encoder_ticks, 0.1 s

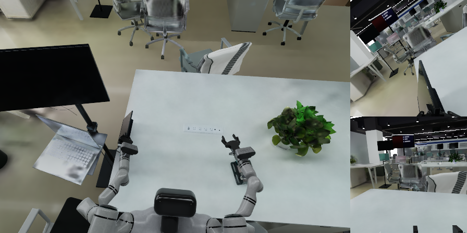R joints 10 116 -56 -86 -109 -51 122, 519 -316 232, 93 27 -26, 27 -96 -3, 64. L joints -12 -104 119 81 49 -38 -58, 532 318 152, 94 19 -28, 0 -83 -56, 8. Camera -88 -4 1321, 56 1 -83, 6 -100 3
2166,3365,1406,1069,806,1466,3432,64,1912,860,3398,2973,2609,1611,1386,8

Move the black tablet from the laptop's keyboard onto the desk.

2166,3365,1406,1069,806,1466,3432,64,1862,844,3369,2906,2617,1642,1374,0
